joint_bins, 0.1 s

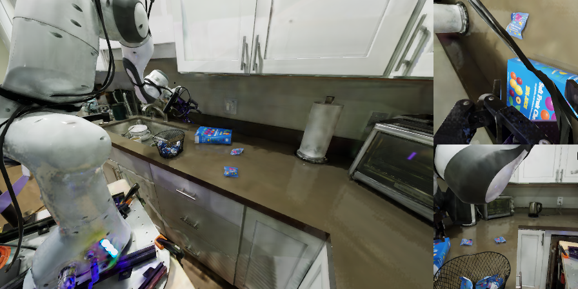R joints 25 25 21 -105 -66 104 36, 577 275 195, 50 -63 -59, -41 42 -81, 73. Camera 49 -421 448, 63 63 -45, 71 -70 1

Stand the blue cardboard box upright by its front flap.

134 138 126 140 125 121 129 211
